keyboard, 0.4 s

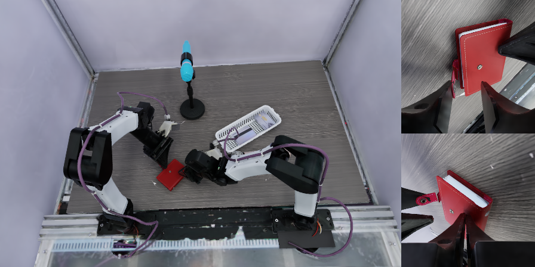R -116 922 378, -52 71 47, 56 70 -44, 0. L -189 904 409, 49 86 -17, 64 -48 -59, 36. Camera 953, -4 86 51, 100 5 0

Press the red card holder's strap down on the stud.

L> d18 r3 s16 i4 j6
